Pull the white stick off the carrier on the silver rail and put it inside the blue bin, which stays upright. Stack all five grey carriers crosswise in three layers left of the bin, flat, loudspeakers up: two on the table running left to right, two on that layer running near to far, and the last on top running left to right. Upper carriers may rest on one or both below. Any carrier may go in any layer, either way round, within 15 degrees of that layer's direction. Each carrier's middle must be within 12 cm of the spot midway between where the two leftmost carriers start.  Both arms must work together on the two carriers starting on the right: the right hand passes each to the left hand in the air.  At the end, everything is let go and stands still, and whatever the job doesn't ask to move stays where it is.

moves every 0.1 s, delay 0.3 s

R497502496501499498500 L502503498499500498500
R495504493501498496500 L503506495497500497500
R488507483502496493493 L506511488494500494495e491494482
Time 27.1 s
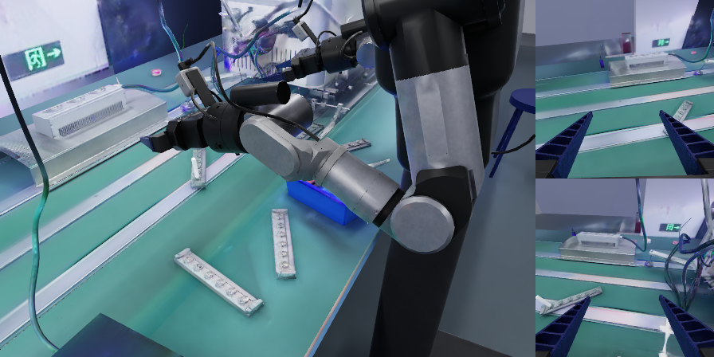C531 R496596546410528533534498594104e620586504 L444593448422524558560504580104e552589373

R483511476504494489493 L509516483492500490495e487492476
R479512471504492488488e473504518 L511519483490501489492
R479512472504491488491e470502522 L511519482490501489494
R484510478503493490495 L508513485492500492500
R483510478503493490492 L507513485493500492495
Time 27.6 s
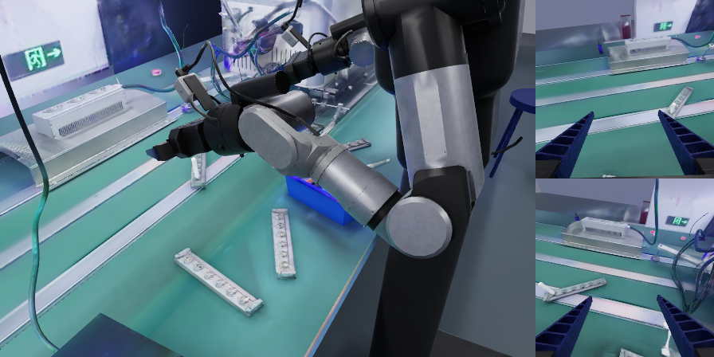C531 R491600539413539529527490596096e613588506 L447599443426539555561504579098e549587367

R481513474504492488493 L509517483491500489495e484494487
R483509477503493491500 L507514485492500491500e485494489
R484510477502492491492e472495514 L507512486493501492494
R482514475503491489492e466493516 L510517482491501489495
R484510479503492491495 L507514484492500492500
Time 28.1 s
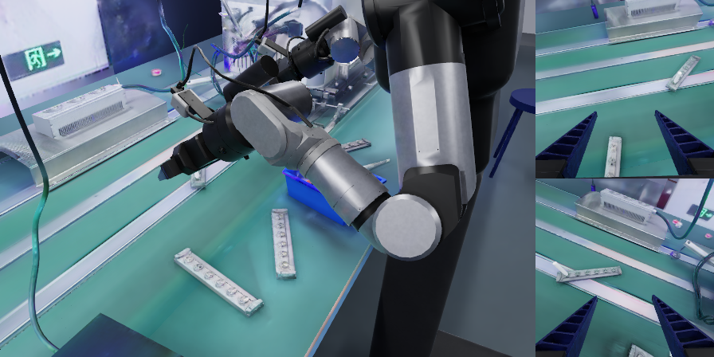C531 R483607527419555520511480597083e598588513 L452608434436560547562505578089e543584361

R485510478502492491493 L508516483492500491495
R482513475502490489494 L512522479489501487495
R487508482502493493500 L506513485493500492500
R489507485502494494494e479490509 L505513486493500492495
R487511481502492492494e473487509 L511520481490501488495
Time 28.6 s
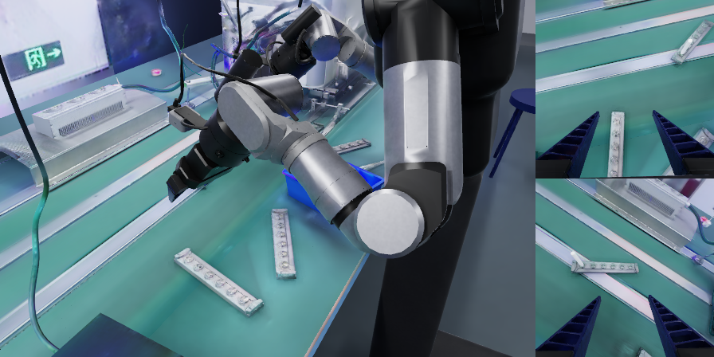C531 R475613516428568512492475597071e583585518 L458617426450578538564505576082e536582358

R485511480502492492493 L511521480490501487493
R486511481501492492495 L512520481491501488495
R488510482501492493494 L510518483491501489494
R489508485501493494500e477486504 L509517485492501490500e481489493
R491508485501494494495e479485505 L508514486493500491500e481486491
